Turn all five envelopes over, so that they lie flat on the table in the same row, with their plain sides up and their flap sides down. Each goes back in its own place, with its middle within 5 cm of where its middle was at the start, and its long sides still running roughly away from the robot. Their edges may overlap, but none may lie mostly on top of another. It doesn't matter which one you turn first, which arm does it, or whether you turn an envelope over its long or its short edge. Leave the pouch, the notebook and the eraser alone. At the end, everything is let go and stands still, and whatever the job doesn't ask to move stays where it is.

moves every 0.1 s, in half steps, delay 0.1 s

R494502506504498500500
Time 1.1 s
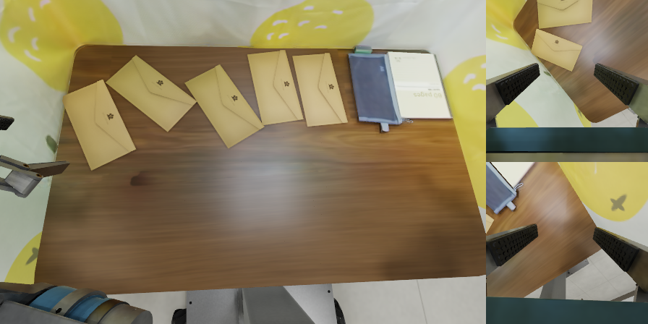C574 R626594270503600501577498436092e590564235 L423591278499595531578521440093e449572223

R487506509504496500500
R475508520510492499500
R464512530516488497500
R451516541524484496491e478530440
R440518552528480494491e485540423
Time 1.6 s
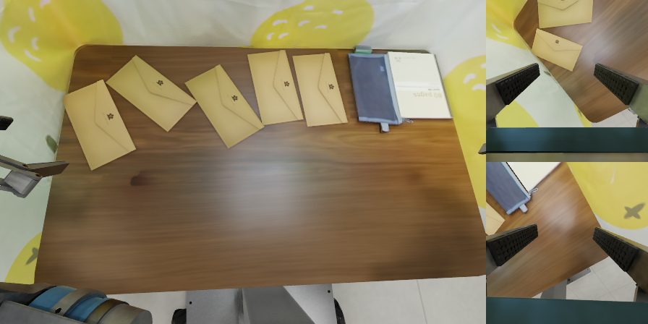C574 R619595278505599516583505444090e585567226 L423591278499595531578521440093e449572223

R434522558531476492487
R428526561535474492494
R426532561534474494490e511548387
R428536561534476494494e543554391
R434540558533476492490
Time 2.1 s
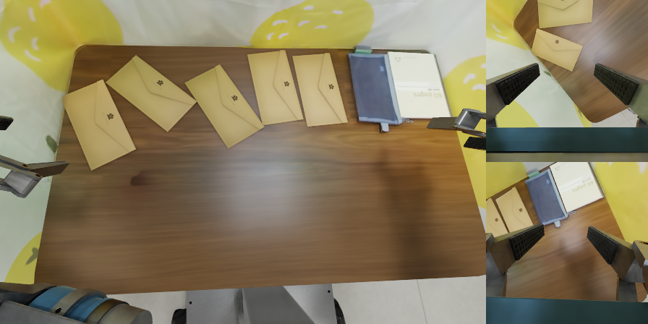C574 R600600297504586551594514468072e585577201 L423591278499595531578521440093e449572223

R434540560533476490494
R432548560535478492490e590540414
R434550560535478492493e609540435
R438556558533476490492
R434558560533478490500
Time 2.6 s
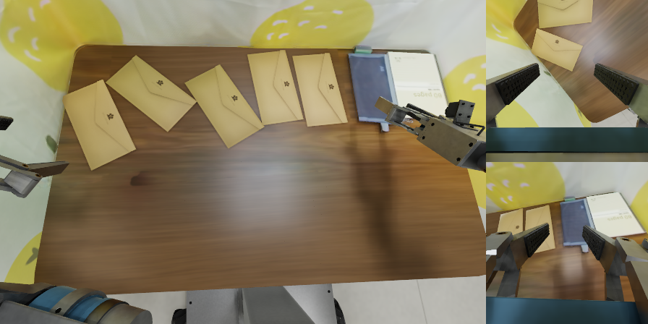C574 R580608316496563578599513495059e602586180 L423591278499595531578521440093e449572223

R442556552531482492500
R451552549528482494500e550508497
R463546540522486493500
R474536532516490493500
R485528519508494497500
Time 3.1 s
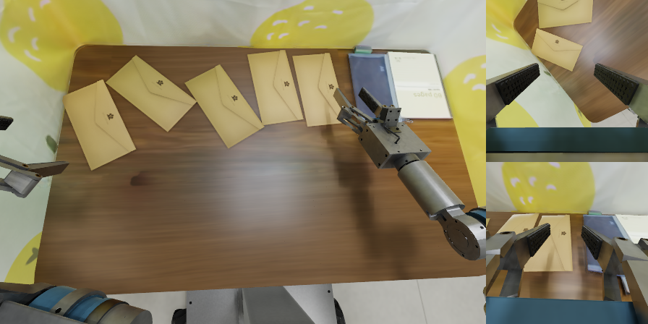C574 R566618329486542590599505513057e612588177 L423591278499595531578521440093e449572223

R497526508502498498500
R504528502
R506530498
R508526497
R508522499
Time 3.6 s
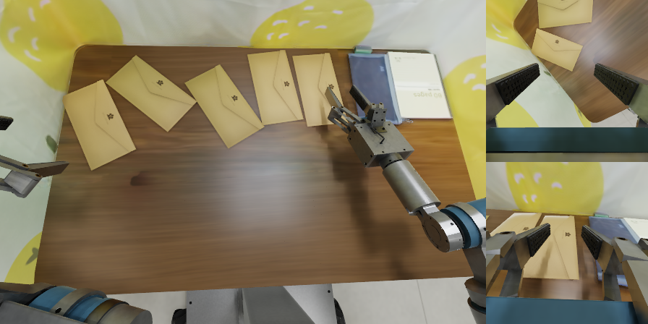C574 R565622330485540591599503515057e613588178 L423591278499595531578521440093e449572223

R510518499
R510514497
R508514497
R508514497
R510514497
R508514497
R506508498
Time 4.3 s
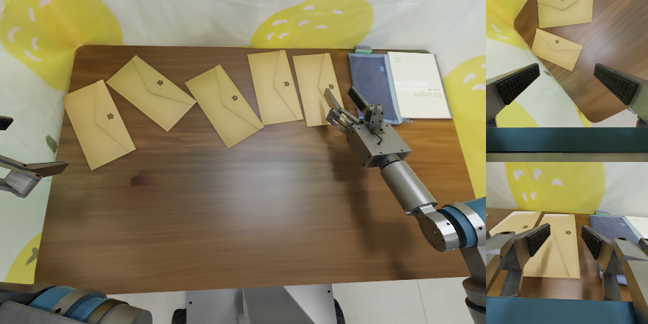C574 R564623330485540590599504514057e613588178 L423591278499595531578521440093e449572223

R502504498
R502504498
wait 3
R504512498
R508522497502498502500
R508518497
R508514497
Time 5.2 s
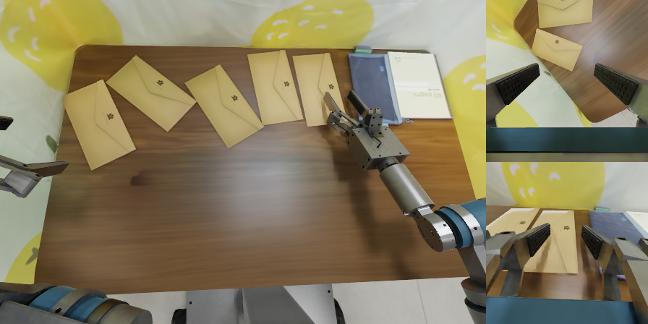C574 R566627329485540590599504515057e614588177 L423591278499595531578521440093e449572223

R504512500
R502514500
R500514500
R500514500
R500508496498500500476
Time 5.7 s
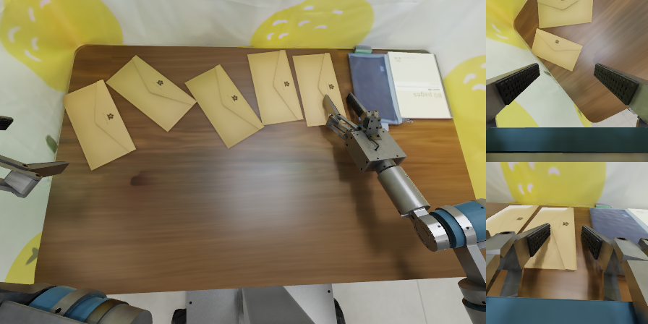C574 R566629330484538591599504516057e615588177 L423591278499595531578521440093e449572223

R501502492498502500476
R502502494500502500485
R500504496500500500495
R500504498498500500495
R500504500498500500495
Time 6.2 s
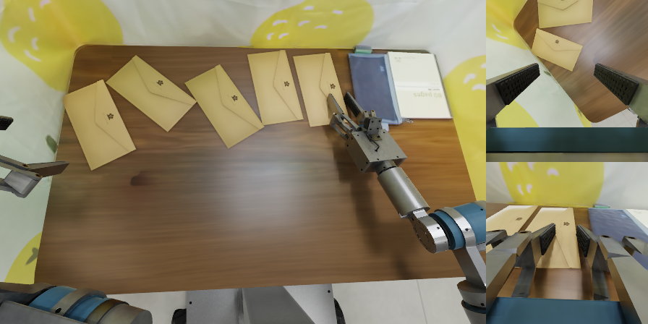C574 R567628329485538591599504515038e614588176 L423591278499595531578521440093e449572223

R500504498500500500505
hold
hold
hold
hold
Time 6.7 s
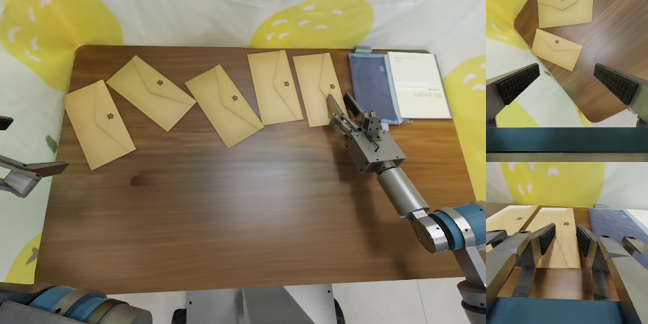C574 R567628329485538591599504515038e614588175 L423591278499595531578521440093e449572223

R502490494500500502507
R505478490
R507460482502504498500
R508442476506504494500
R507444478511504491500
R509452483511504487500
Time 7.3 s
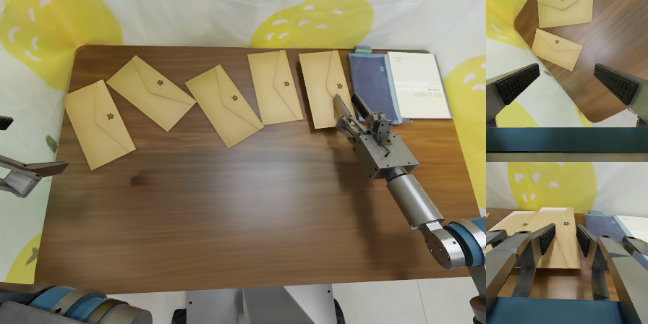C574 R569619324489536593599500512038e612587169 L423591278499595531578521440093e449572223

R507460486511500481500
R503466490512498477500
R500472494509500479500
R498478498507498480500
R498484500505498480500e498500500
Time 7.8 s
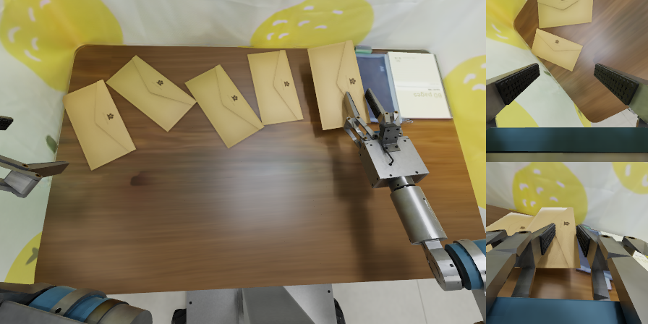C574 R570611322495530595597481511038e605584163 L423591278499595531578521440093e449572223

R496486498505498480500
R496488498505496480500
R498488500505498482500
R498490500503498482500
R496490500503496482500e512506507
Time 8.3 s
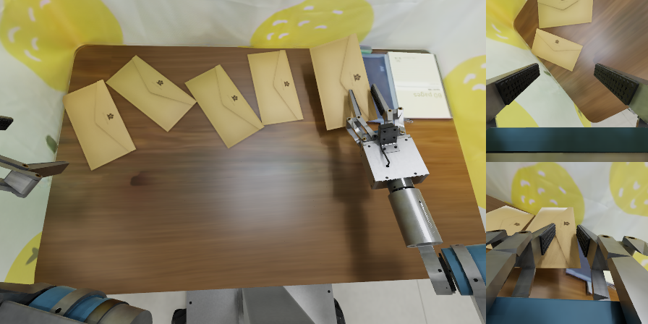C574 R570608321498526597592464512038e604584163 L423591278499595531578521440093e449572223

R496490500503496484500e517508509
R498492502503498484500
R496492502503498486500
R496490500503496486500e518506507
R496492500503496486500e521508509
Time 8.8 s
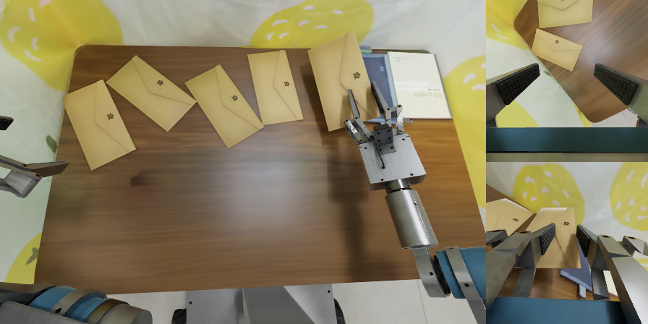C574 R568607321498524597586451514038e606584164 L423591278499595531578521440093e449572223

R496494500503496486500
R496492502503496486500
R496492502503498486500
R494492500503498488500
R494492500503496486500e513506509
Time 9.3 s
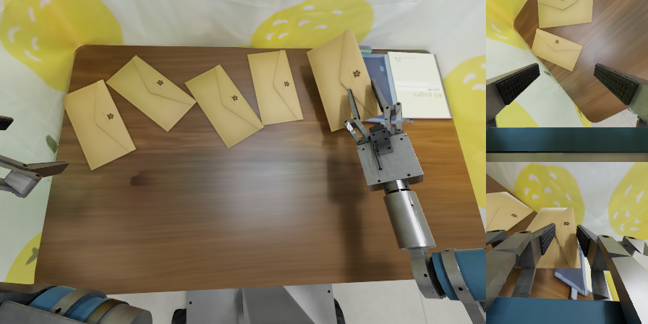C574 R568605321499522598579441514039e608586165 L423591278499595531578521440093e449572223

R494492502501496486500e515506513
R492494501501496486500
R492492501503496486500
R494492500503498484500
R494492500503498484500
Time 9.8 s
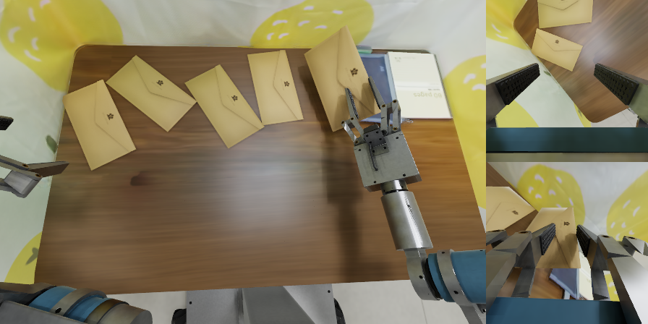C574 R567604321499521598570430515039e610586167 L423591278499595531578521440093e449572223

R492492501503496484500
R492492501501496484500e511504511
R492492501501496484500
R494492502503496484500
R492492499503496482500
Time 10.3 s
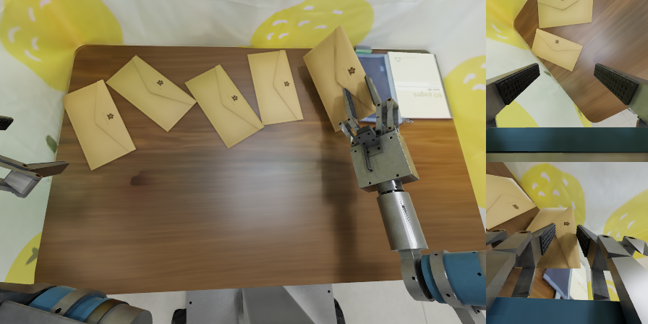C574 R564602321499519598558420516039e611587169 L423591278499595531578521440093e449572223

R492492499503494480500
R490492501503494482500
R490494501503496482500
R490492501503496480500
R490492501503494478500
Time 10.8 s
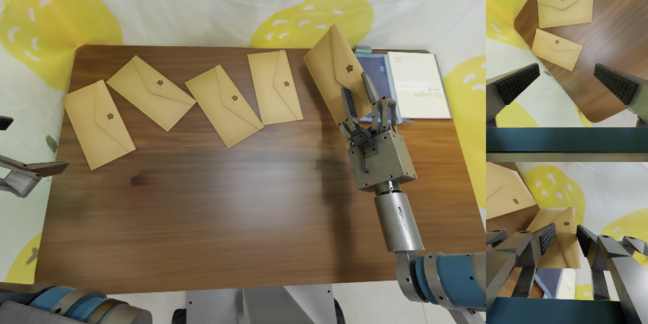C574 R562600321498517599542411516039e612587170 L423591278499595531578521440093e449572223

R490492501501494478500
R490492501502494476500
R488492501504494476500
R486492501506492474500
R486492501504492472500
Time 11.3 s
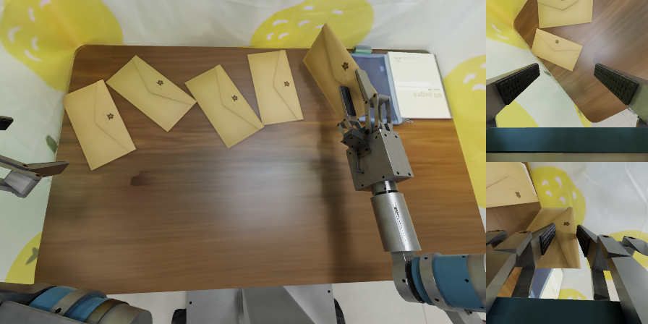C574 R559599321496515599520403515039e613588172 L423591278499595531578521440093e449572223

R484492501504492468500
R484492501504492468500
R484494503504492464500
R482494503506492462500
R480496503507490456500e515504523
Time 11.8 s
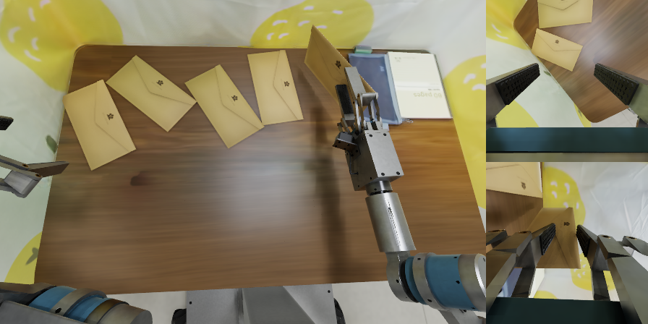C574 R555597321493513599486402511039e614589175 L423591278499595531578521440093e449572223

R478496505507490450500e514506527
R478498507508490444500
R475502508506488440500
R477510511506488432500
R479518513507490426500
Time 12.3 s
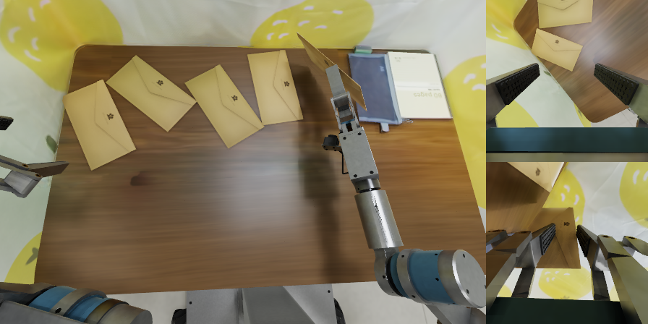C574 R548599323489511599434425501039e616590182 L423591278499595531578521440093e449572223

R487528515507492424500
R493536516505492422500
R499538516502496432500
R503538514502498446500
R509532511501502460500
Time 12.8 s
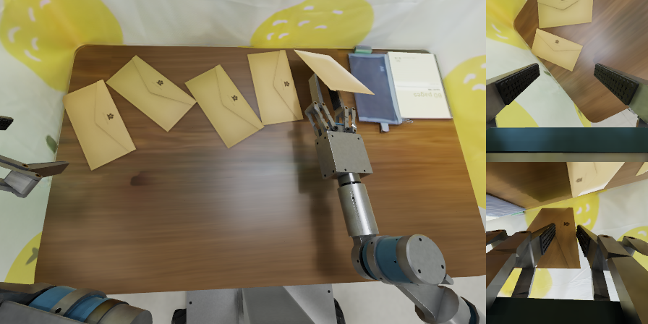C574 R548609327493514599402483495039e614590188 L423591278499595531578521440093e449572223

R515526509500506476500
R520518507499508488500e491498513
R524512506500510494500e491498513
R512504503500506498500
hold
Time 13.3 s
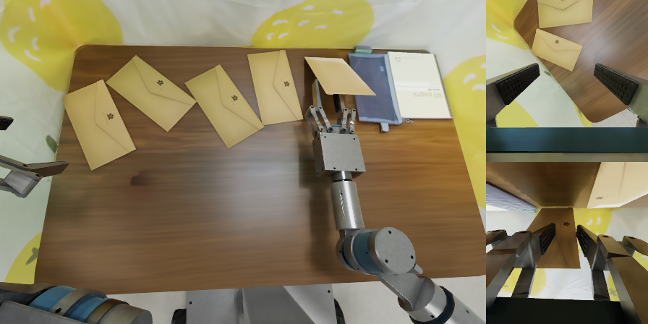C574 R553615328501515599400495502039e612589191 L423591278499595531578521440093e449572223

hold
hold
hold
R500502504500500500519
R499504508500500500519
R500516498488500499513
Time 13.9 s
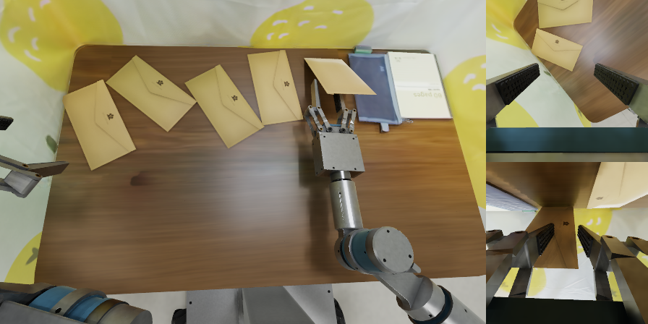C574 R552615329502515599400495502054e611589191 L423591278499595531578521440093e449572223

R499528486476500498500
R500536476466500500500
R500544468458498499500
R500538464462500501500
R499532462466500502500
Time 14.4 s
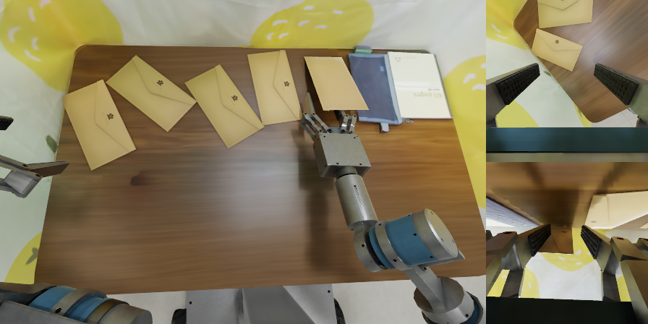C574 R553624323501544590400500502055e608589187 L423591278499595531578521440093e449572223

R497524458474498502500e502500504
R499516456482500501500e510502501
R501508452492500499500
R499504448
R502504440
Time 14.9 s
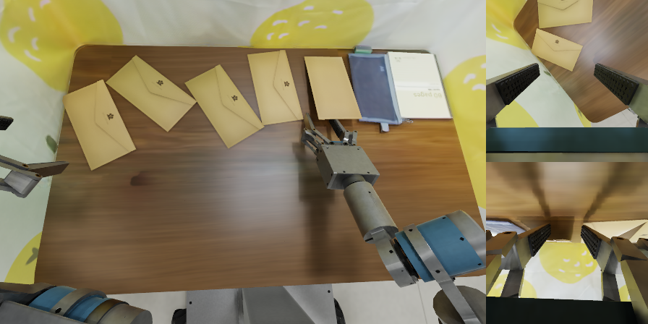C574 R552627311501556583400499501055e608589185 L423591278499595531578521440093e449572223

R500502438
R500504464
R501502490e508502501
Re505502508
hold
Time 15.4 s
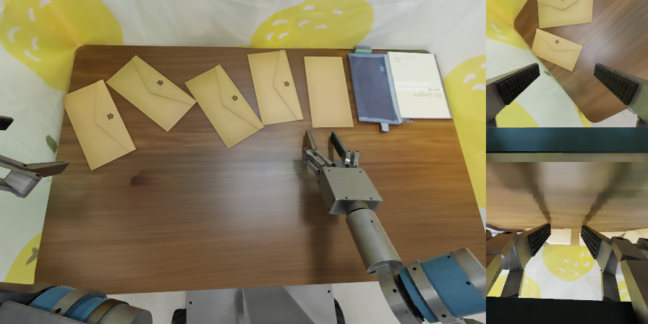C574 R553628303501557582400499501055e610589178 L423591278499595531578521440093e449572223

hold
hold
R496492504503510512500
R491484507506520526500
R483470517511534547500
R480460525514548565500
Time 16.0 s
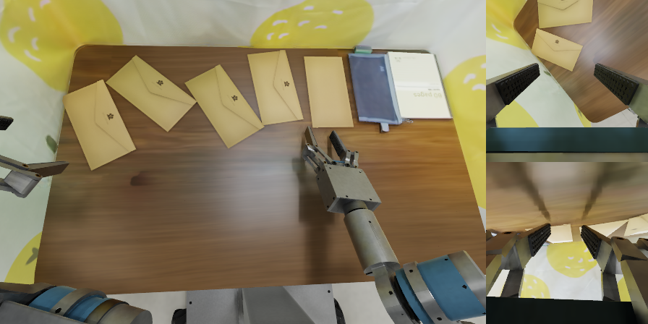C574 R551624305503553585404477517055e606588177 L423591278499595531578521440093e449572223

R476456528517550575500e460490503
R472456530521552584500e467494514
R476458532520548586500
R476462532520542588500
R480474533516538587500e493500522
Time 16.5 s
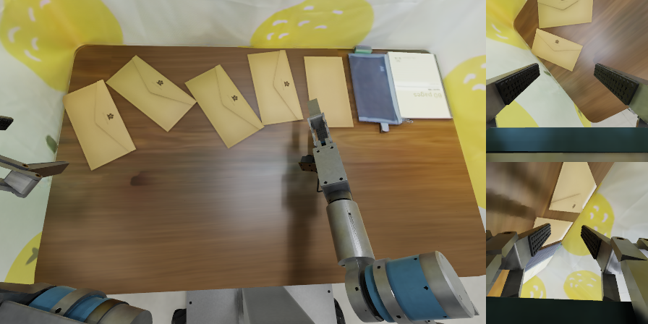C574 R545613313506541591468415541055e597585178 L423591278499595531578521440093e449572223

R480480531514534589500e502504530
R484490533512530591500
R484502531510526589500
R488514529506524591500e521508521
R486520529502520592500e532512526
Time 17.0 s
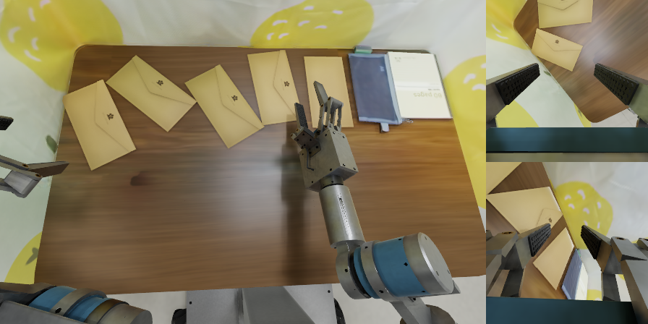C574 R540613321499535594558424529055e597585181 L423591278499595531578521440093e449572223

R488530529496516590500
R492536532494514592500
R492536526491512580500
R495536522490510567500
R495526516493506548500e521506517
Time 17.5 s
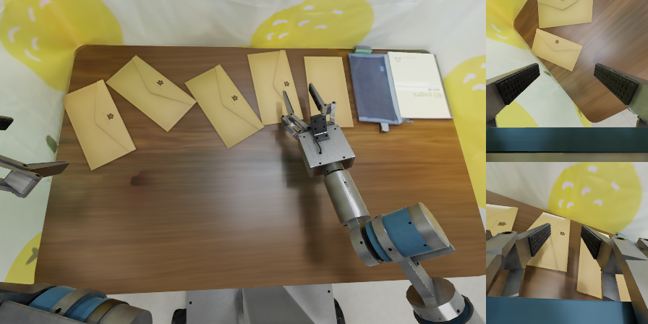C574 R537621329483533593598493521055e602587184 L423591278499595531578521440093e449572223

R499520508494504526500e523506518
R500518506497502510500
R500516502
R500514500
R500508500
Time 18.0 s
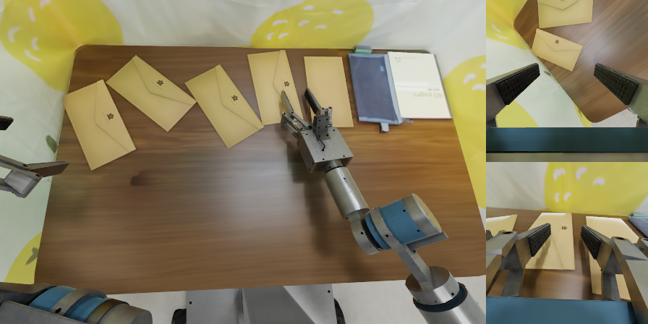C574 R538626330481534592598504519055e604588186 L423591278499595531578521440093e449572223

hold
Re508502507
Re508502507
hold
hold
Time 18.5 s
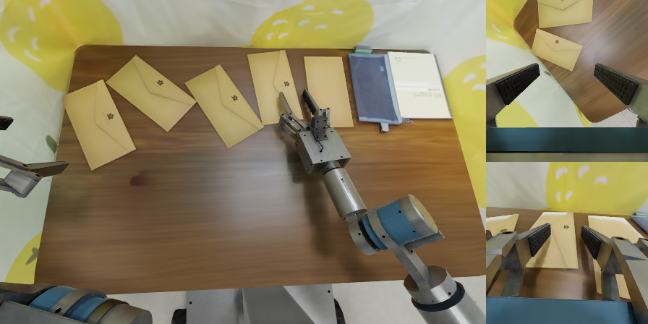C574 R536626329480533592598504519055e605588187 L423591278499595531578521440093e449572223

hold
R500502502
R502502504
R500508502
R500512502
R500514502
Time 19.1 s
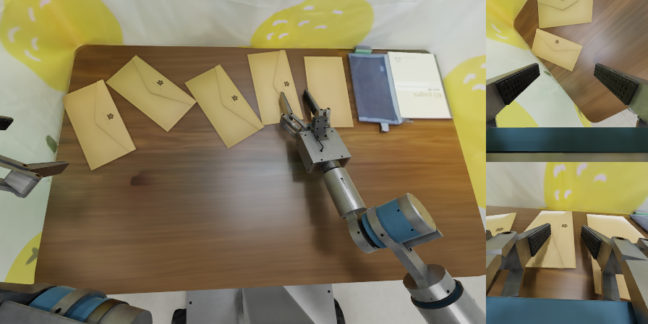C574 R538629330481534592598504519055e605588187 L423591278499595531578521440093e449572223

R500514500e509502511
R500508496500500500477e514504507
R502498496500500500477
R502500496500500502485
R500502498500500500495
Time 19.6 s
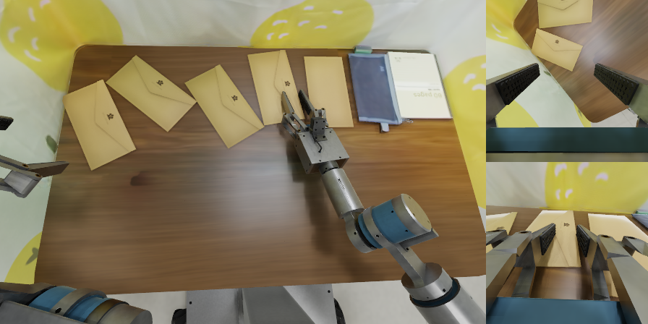C574 R537628330480533592598505520038e606588188 L423591278499595531578521440093e449572223

R500502500500500500495
R500502500500500500495
R502502500500500500505
R501492492502500500507
R501480486
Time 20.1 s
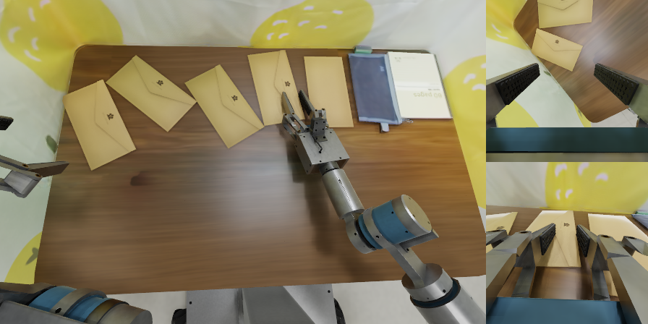C574 R537628329480532592598504520038e607588187 L423591278499595531578521440093e449572223

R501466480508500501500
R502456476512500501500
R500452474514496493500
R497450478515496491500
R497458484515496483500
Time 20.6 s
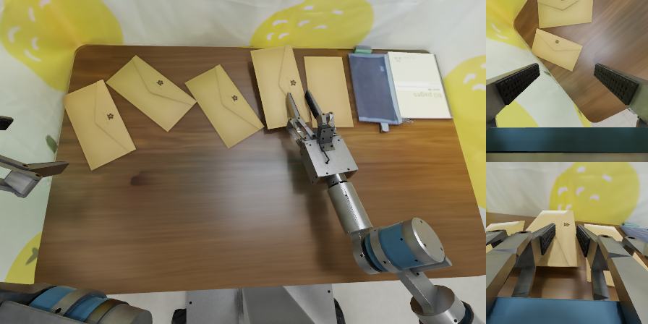C574 R537617323480524595598499521038e609589181 L423591278499595531578521440093e449572223

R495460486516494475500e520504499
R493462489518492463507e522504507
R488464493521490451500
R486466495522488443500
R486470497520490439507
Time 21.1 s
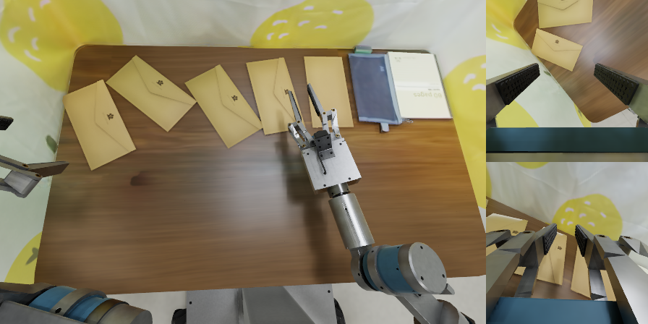C574 R535608320479514597587458525034e612589181 L423591278499595531578521440093e449572223

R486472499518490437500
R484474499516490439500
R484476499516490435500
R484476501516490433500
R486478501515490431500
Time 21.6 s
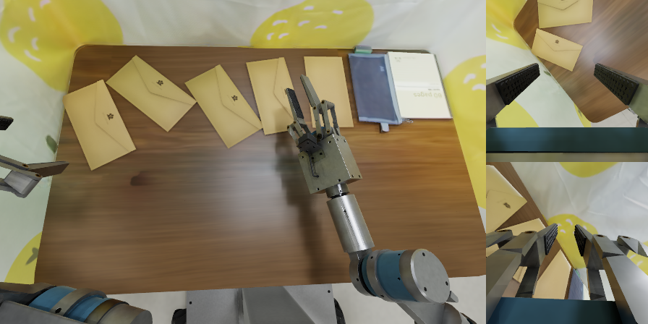C574 R531601320478512597541411520031e612589184 L423591278499595531578521440093e449572223

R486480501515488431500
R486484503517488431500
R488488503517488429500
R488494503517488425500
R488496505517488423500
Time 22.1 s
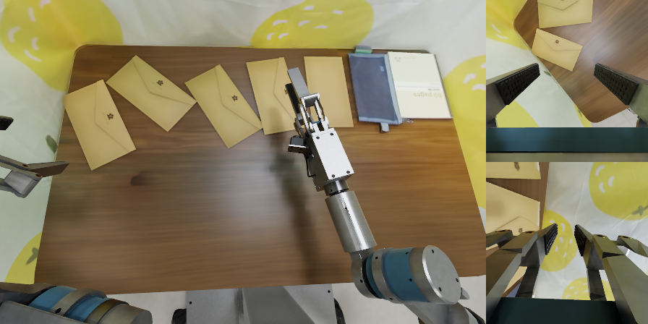C574 R527597320476512596471404505031e613590189 L423591278499595531578521440093e449572223

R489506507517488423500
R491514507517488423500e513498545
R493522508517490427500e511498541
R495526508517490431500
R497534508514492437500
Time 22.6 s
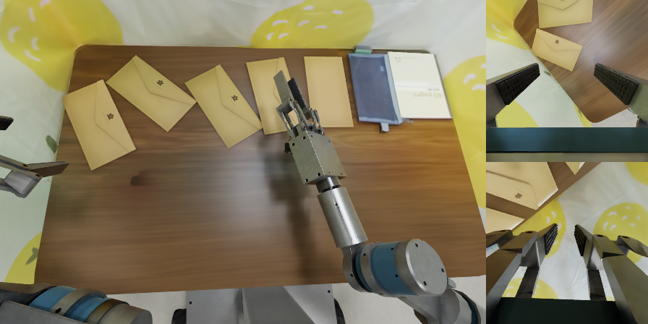C574 R525602322476514596416448486031e616589198 L423591278499595531578521440093e449572223

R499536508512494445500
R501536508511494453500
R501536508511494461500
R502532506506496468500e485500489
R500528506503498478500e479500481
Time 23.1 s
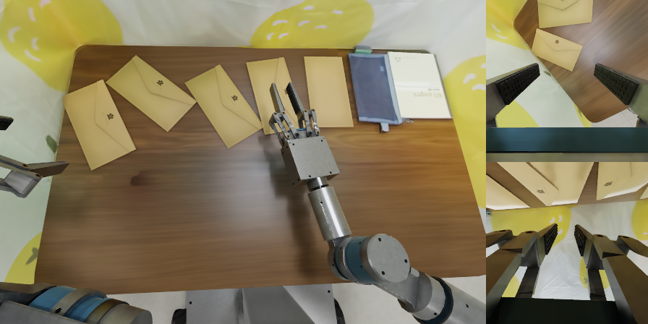C574 R526612324478515596403490479031e615589202 L423591278499595531578521440093e449572223

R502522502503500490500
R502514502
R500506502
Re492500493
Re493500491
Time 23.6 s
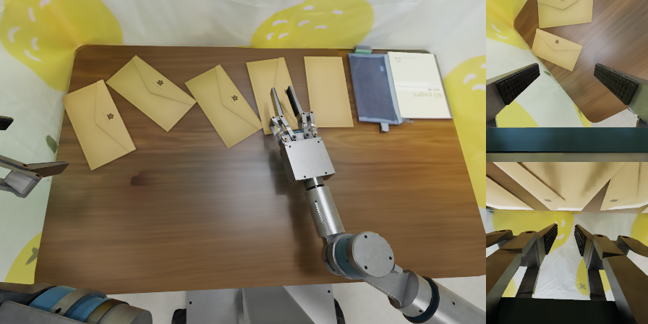C574 R526615324479515597402495479031e613589200 L423591278499595531578521440093e449572223

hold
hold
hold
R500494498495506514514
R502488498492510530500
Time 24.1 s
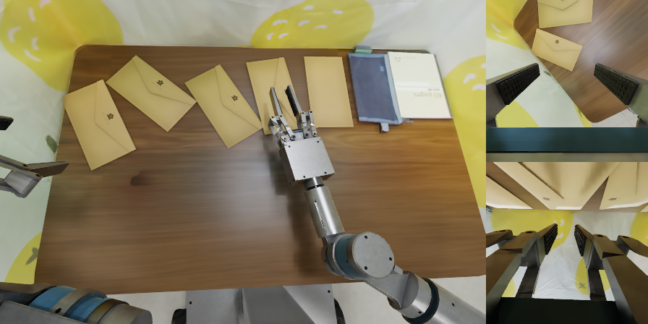C574 R526615324479516597402491480035e611589198 L423591278499595531578521440093e449572223

R502478498488516553500
R504470498485522573492
R502466498484524587494
R504468498484524593500
R508474499484524593500
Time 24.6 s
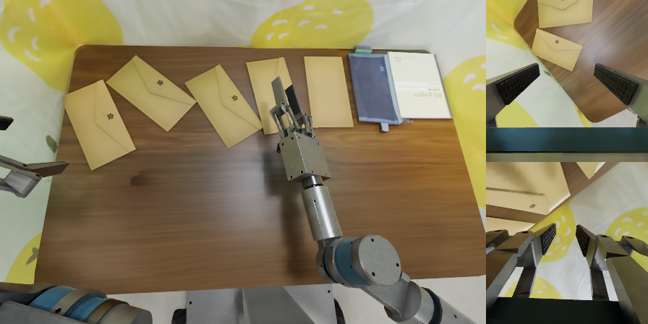C574 R527608324486517598433426503037e606588195 L423591278499595531578521440093e449572223

R508478501484524595500
R510490501484522595507e494498494
R512496501484520595507e502500494
R514506501482520593509
R516516501482518593506
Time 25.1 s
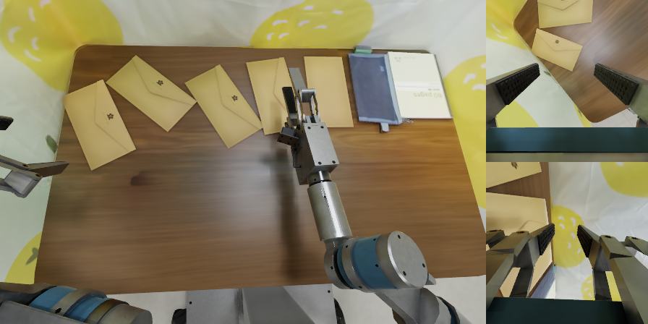C574 R530605324488523597521405525043e604588190 L423591278499595531578521440093e449572223

R518528501480516593507
R518536501478516591505e527506486
R520548501476516591506e529506488
R522554501474516590505
R518550501475514579506
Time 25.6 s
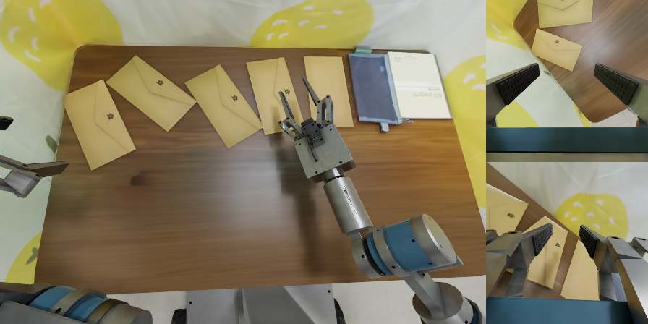C574 R534615325479530593589466531051e608589186 L423591278499595531578521440093e449572223

R516546501478512565500
R512536501483508543500
R508524501490504523500
R504518502495502512500
R502518500
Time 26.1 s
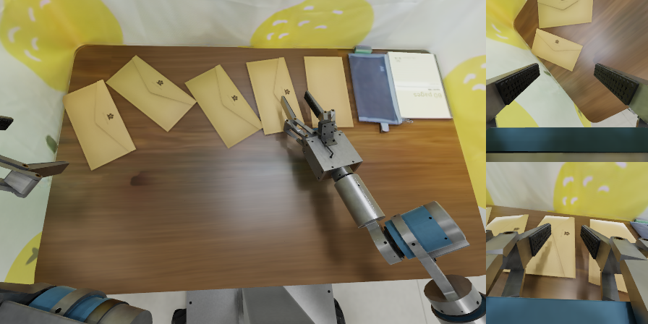C574 R536624325473534590596504527054e611589183 L423591278499595531578521440093e449572223

R502514500
R502510500
hold
hold
hold
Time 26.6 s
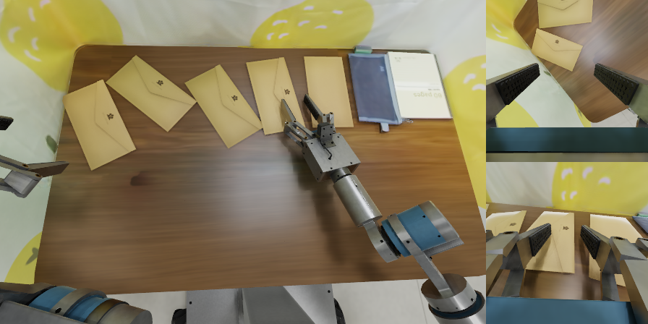C574 R537626325473534590596504527054e611589183 L423591278499595531578521440093e449572223

hold
R498502498500500502500
R498504494500500504500
R500510496
R500514498
R500514500
R500514500
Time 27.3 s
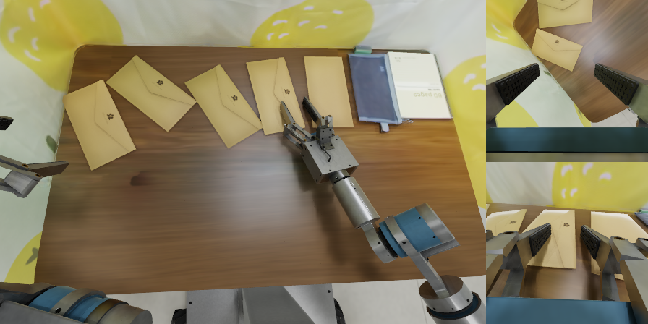C574 R537628324473533590596505527054e610589182 L423591278499595531578521440093e449572223

R504508500500500500491
R508502499500500500491
R510502499500500500486
R510500499500500500492
R508500499
